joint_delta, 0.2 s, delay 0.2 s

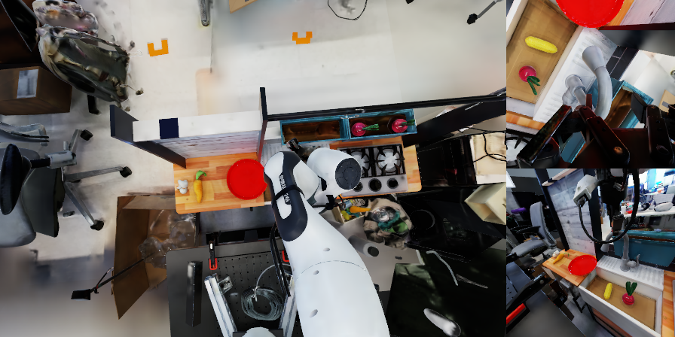R joints -20 38 4 -110 31 160 10, 647 -172 328, 30 14 -94, 77 54 33, 56. Camera 527 -12 1143, 9 -1 -100, -7 -100 0

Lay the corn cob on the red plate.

R460439509416481479327499
